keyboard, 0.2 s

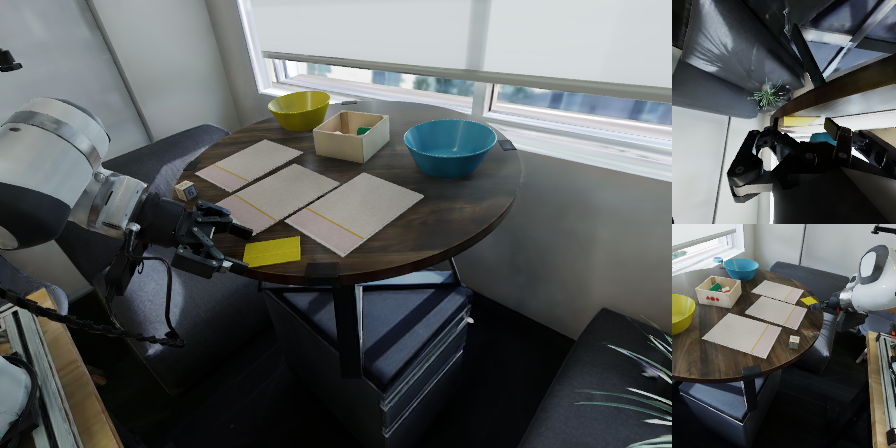R -187 371 441, 80 60 7, -8 0 100, 81. Camera 382, -7 60 80, 99 11 0

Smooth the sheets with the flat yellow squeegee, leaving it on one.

> x40
